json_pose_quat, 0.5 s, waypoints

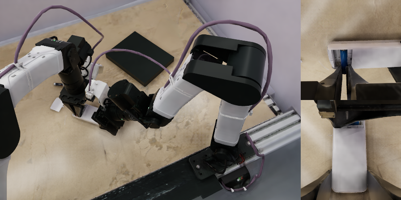R 263 -32 21, 58 60 -55, 72 -69 1, 54. L 313 38 32, -1 1 -100, -68 -73 0, 9. Camera -133 -23 731, 48 -20 -86, -41 -91 -1
{"right": {"position": [0.263, -0.032, 0.021], "rotation": [0.181, -0.808, -0.348, -0.438], "gripper": 0.054}, "left": {"position": [0.313, 0.038, 0.032], "rotation": [0.001, -0.931, 0.365, 0.004], "gripper": 0.009}}

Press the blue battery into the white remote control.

{"right": {"position": [0.263, -0.031, 0.021], "rotation": [0.181, -0.807, -0.350, -0.439], "gripper": 0.013}, "left": {"position": [0.316, 0.036, 0.032], "rotation": [0.002, -0.932, 0.363, 0.001], "gripper": 0.000}}
